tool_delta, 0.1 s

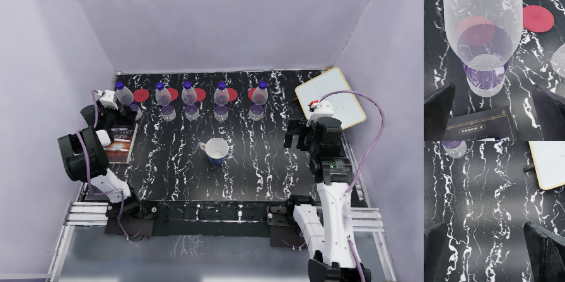R 284 710 424, 3 51 86, 100 0 -3, 91. L -407 848 643, 26 27 93, 96 -4 -26, 90. Camera 958, -3 87 49, 100 3 0

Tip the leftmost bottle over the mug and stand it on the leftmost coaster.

R500500500 L517489522503505504501
